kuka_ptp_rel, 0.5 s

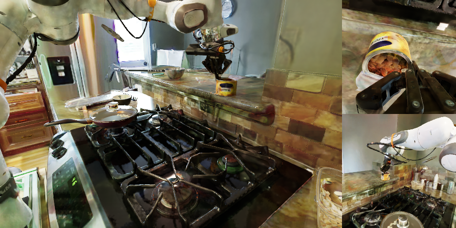R joints -140 -43 120 -77 48 119 -34, 791 6 233, 34 6 -94, -18 98 0, 4. Camera 177 -539 384, 52 77 -36, 83 -56 -2

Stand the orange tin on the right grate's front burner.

PTP_REL {A1 5.88, A2 4.93, A3 -6.30, A4 -5.01, A5 -2.38, A6 -1.67, A7 0.31}
GRIP(0.1)
